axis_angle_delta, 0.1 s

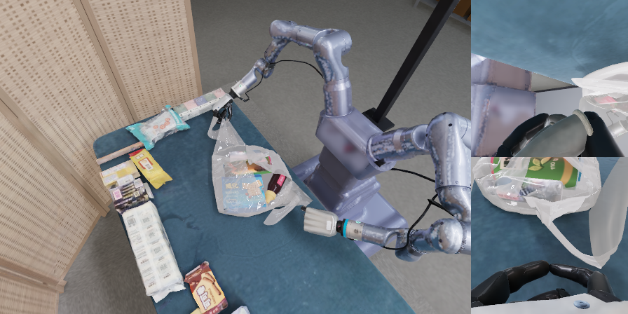R 302 -437 47, 18 84 -52, 98 -21 0, 0, tips -9 103 102, -32 113 133, -36 84 91, -54 79 83, -68 78 71. L 221 108 76, -51 -68 -53, 80 -60 1, 0, tips 11 101 105, 33 111 137, 30 73 86, 44 80 72, 60 82 59. Camera 666 343 1007, -27 -51 -82, -88 48 0

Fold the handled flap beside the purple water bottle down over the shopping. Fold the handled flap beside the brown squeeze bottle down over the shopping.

right position: 1.2 4.7 2.3; rotation: 0.95 0.00 -0.31 1.5; thumb: 0.0 0.0 0.0; index: 0.0 0.0 0.0; little: 0.0 0.0 0.0
left position: 1.4 -4.3 1.3; rotation: -0.40 0.91 -0.04 0.5; thumb: 0.0 0.0 0.0; index: 0.0 0.0 0.0
